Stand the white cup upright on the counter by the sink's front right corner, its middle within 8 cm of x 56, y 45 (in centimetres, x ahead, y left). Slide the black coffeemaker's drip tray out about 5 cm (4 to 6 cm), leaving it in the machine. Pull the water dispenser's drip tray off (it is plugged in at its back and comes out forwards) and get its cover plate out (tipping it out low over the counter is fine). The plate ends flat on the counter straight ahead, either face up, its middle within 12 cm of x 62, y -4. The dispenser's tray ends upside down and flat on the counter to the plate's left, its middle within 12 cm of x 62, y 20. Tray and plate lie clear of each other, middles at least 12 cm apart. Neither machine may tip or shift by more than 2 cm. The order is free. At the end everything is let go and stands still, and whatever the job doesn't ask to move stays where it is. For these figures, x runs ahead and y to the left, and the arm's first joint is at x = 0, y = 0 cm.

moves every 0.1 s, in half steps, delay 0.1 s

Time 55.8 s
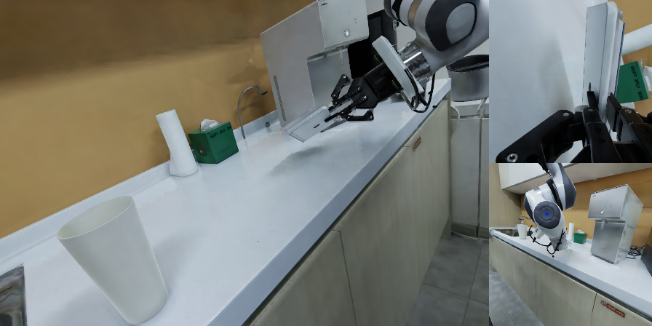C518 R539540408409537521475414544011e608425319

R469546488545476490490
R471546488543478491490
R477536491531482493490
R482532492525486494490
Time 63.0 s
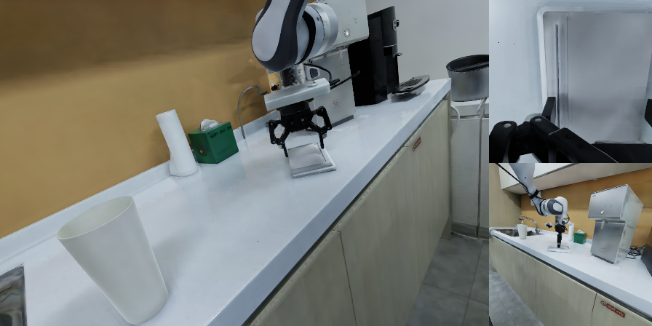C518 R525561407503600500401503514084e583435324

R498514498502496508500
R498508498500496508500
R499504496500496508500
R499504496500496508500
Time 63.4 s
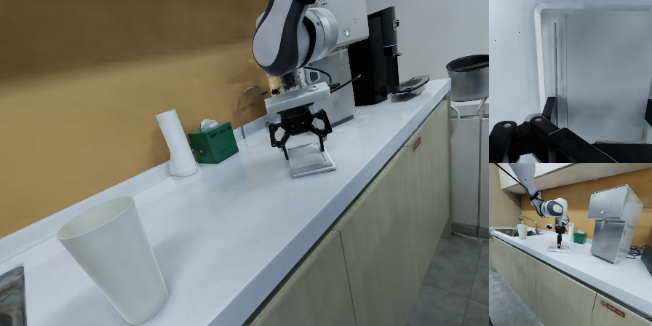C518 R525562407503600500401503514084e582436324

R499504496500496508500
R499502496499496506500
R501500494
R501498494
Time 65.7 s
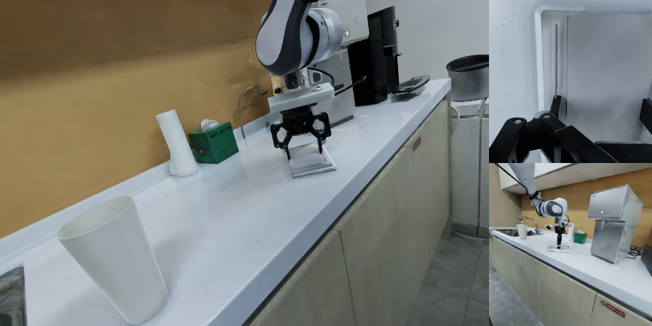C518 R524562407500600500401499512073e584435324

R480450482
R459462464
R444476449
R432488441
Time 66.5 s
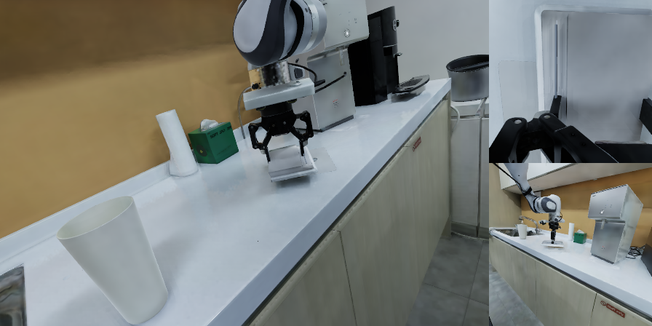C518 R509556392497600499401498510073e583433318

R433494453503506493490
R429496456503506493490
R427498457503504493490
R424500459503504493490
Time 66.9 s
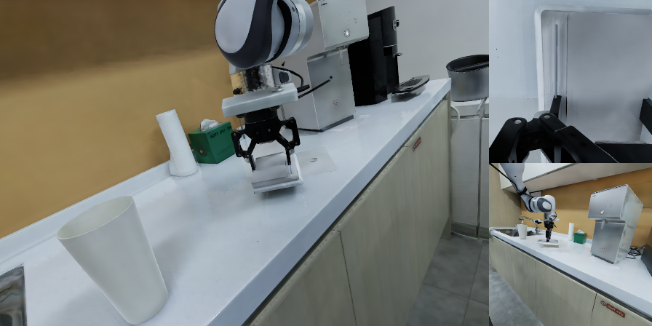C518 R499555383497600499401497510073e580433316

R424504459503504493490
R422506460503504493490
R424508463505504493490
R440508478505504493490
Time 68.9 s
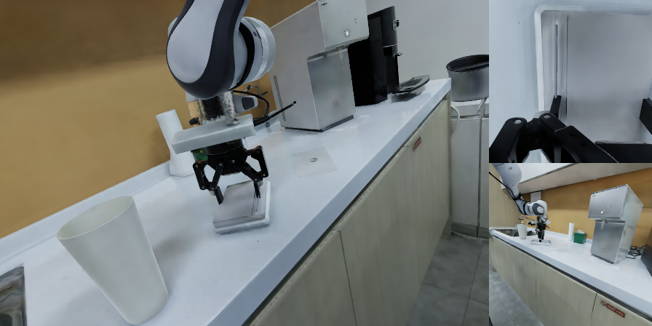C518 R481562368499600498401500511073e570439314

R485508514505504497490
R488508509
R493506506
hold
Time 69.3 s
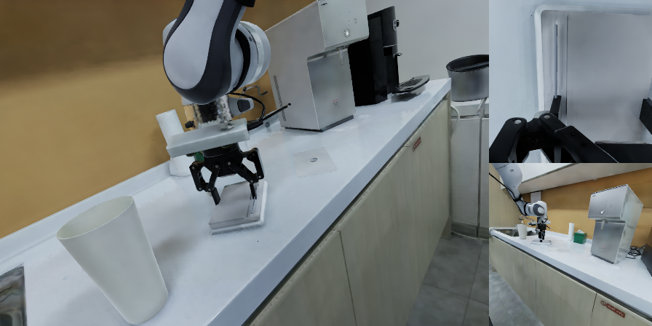C518 R479563369500600500401500512073e569440314

R506502501
R510502500
R510502500
R510502500
R510502498
R508502498
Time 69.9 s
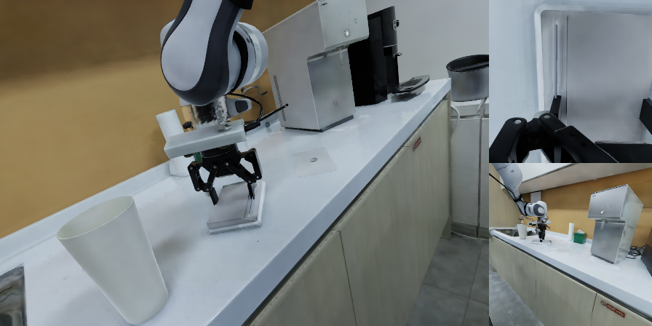C518 R478563369500600501401500512073e568441314

R508502498
R505502497
R505502497
R505502497
R505502497498500500514
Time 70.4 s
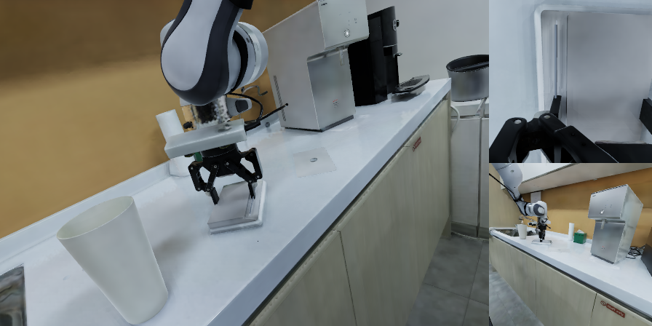C518 R479563370500600501401500512073e568441314

R505502497498500500511
R505502497498500500511
R500500500500500502505
R494494501
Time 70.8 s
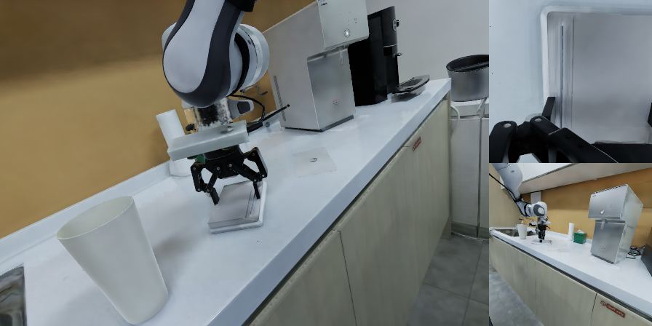C518 R480564369502600500401502513084e568441314

R492490502
R490490502
R490490502
R492490500
R496492499
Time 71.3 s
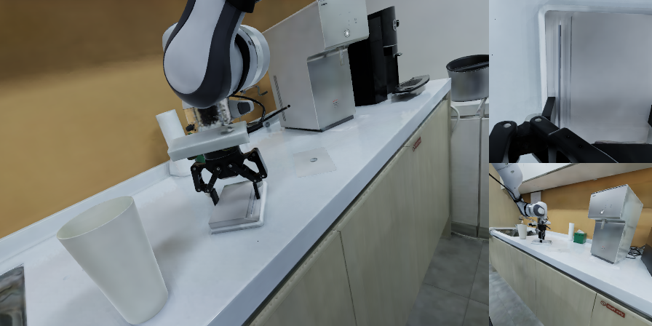C518 R480564369501600500401501513084e568441314

R498494498
R499468496
R499442496
R501420496
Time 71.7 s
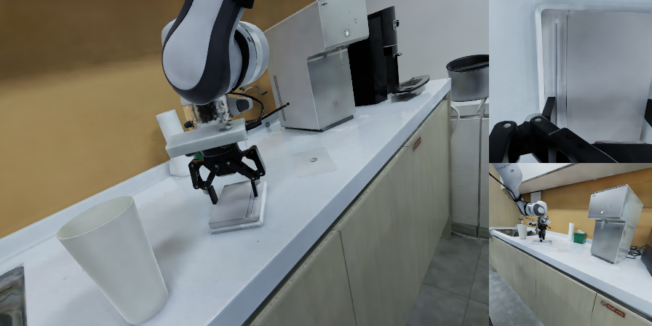C518 R479561370499600501401499513084e570439314

R505404495
R507400494
R507400496
R508432498
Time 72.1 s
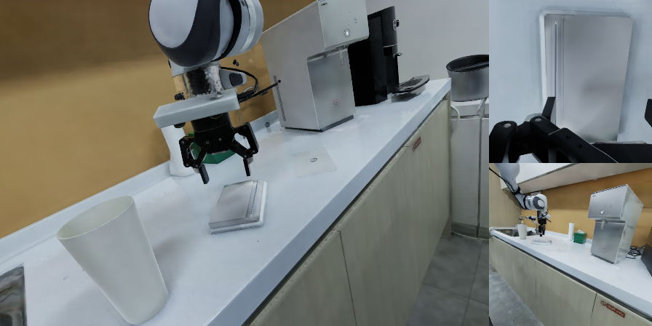C518 R478546369498600501401498512084e574436312

R508464498
R508490500
R506504501499500494500
R507508503499500494500
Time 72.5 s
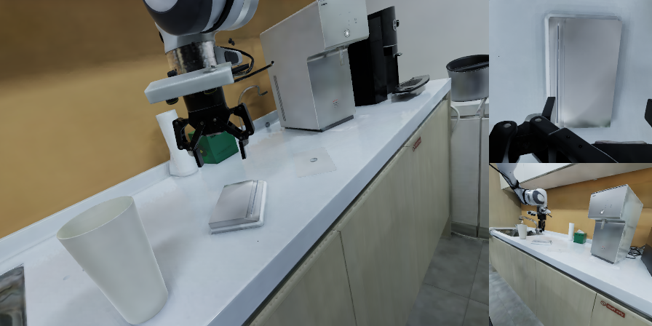C518 R479541369498600500401498512084e577434311

R507508503
R503506503
R499504504
R497504505
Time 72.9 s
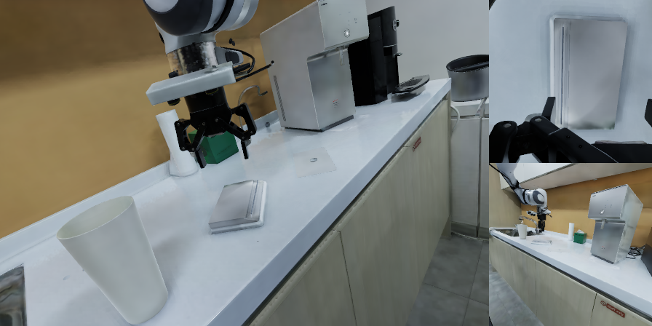C518 R480541368500600500401500512084e577434311

R495504505
R495502505
R497502503
hold
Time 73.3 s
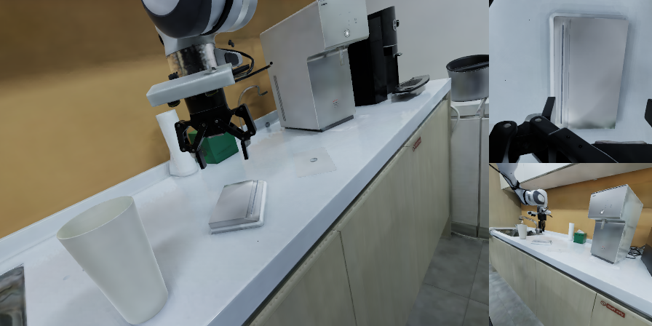C518 R480542369500600500401500512084e576434311

hold
hold
hold
hold
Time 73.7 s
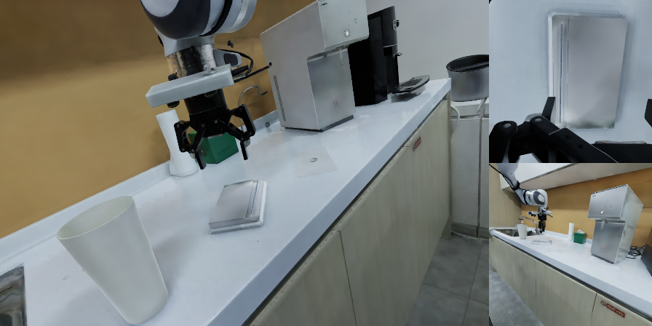C518 R479542369500600500401500512084e576434311

hold
hold
hold
hold
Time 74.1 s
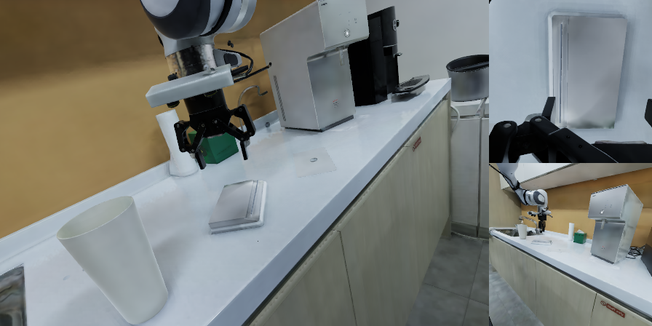C518 R479542369500600500401500512084e576434311

hold
hold
hold
hold
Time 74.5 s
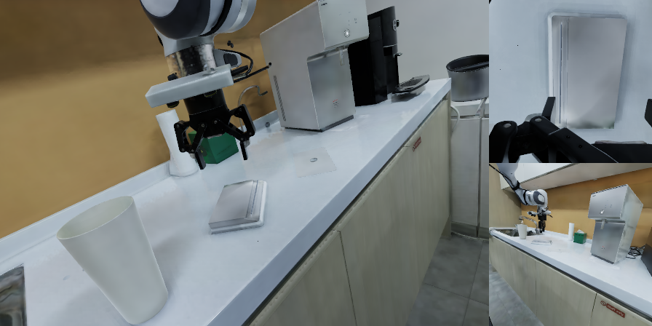C518 R479542369500600500401500512084e576434311

hold
hold
hold
hold
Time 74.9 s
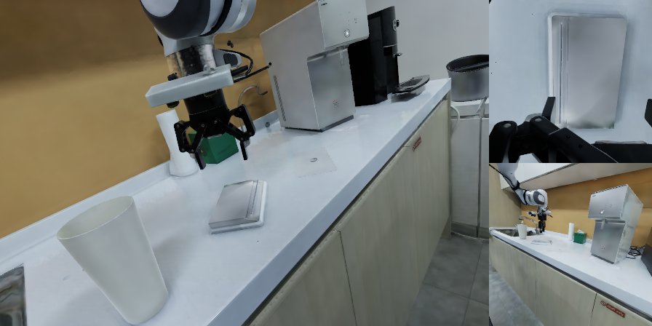C518 R479542369500600500401500512084e576434311

done
